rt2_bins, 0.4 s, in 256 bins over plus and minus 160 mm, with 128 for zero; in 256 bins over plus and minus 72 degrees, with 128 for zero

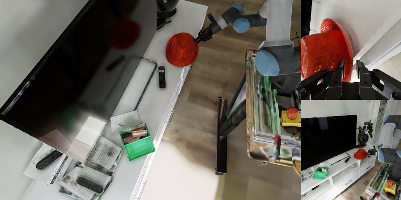R 403 -351 230, 72 30 -63, -57 -26 -78, 22. Camera 644 595 1215, 4 -45 -89, -100 -6 -2

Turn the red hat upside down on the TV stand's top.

0 131 129 128 128 128 128 188
